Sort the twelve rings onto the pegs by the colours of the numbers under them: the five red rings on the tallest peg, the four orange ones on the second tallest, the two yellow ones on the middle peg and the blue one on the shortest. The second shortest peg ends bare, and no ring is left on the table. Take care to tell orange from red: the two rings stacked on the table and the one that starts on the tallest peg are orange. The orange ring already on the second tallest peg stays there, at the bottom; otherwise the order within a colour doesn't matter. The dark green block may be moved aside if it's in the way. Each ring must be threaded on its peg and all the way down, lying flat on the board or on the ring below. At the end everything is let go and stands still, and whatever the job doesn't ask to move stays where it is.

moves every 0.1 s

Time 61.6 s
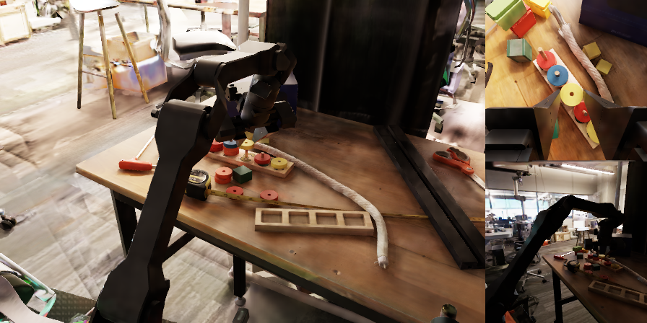C529 R502618479480588542590501543033

R500505500
R500505500
R499504501
R499504500
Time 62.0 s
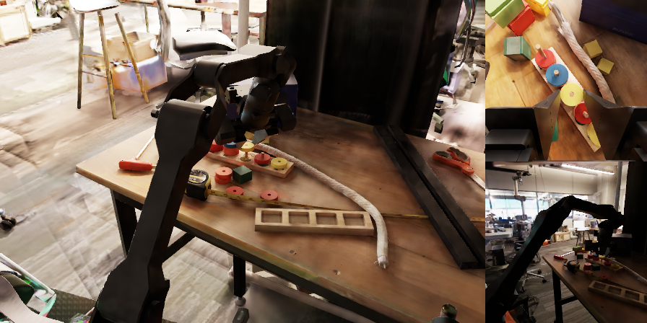C529 R502619479480588542590501543033

R500505500
R500505500
R499504500
R499505500
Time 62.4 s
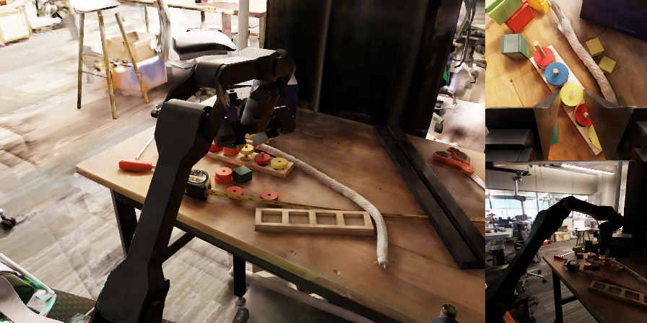C529 R502621479480588542590501543033

R499505500
R500504500
R500504501
R500505500
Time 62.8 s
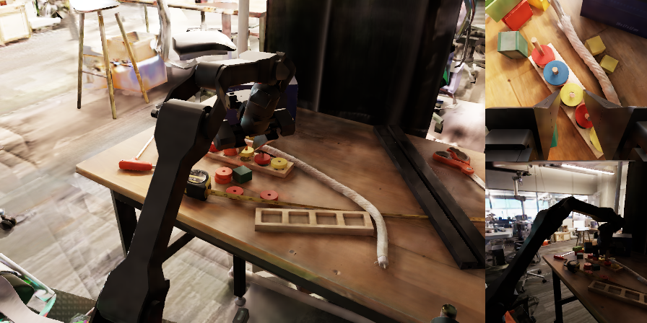C529 R502622479480588542590501543033

R500505500
R500504500
R500503500
hold
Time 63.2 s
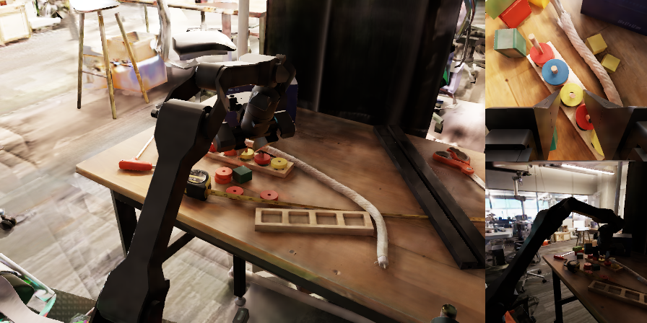C529 R502623479480588542590500543033

hold
hold
R500501500501500500514
R500501500501500501511
R499500500500500500507
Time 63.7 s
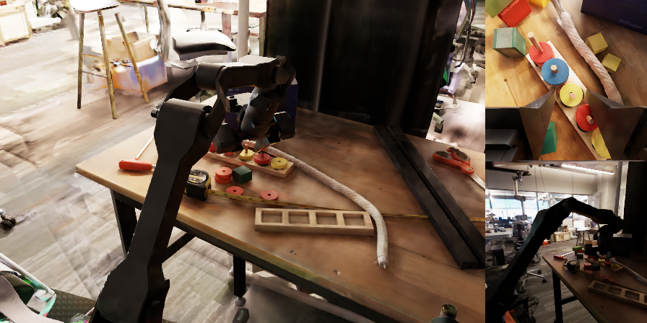C529 R502624479480588543591500543043

hold
R500499500500500500505
hold
hold
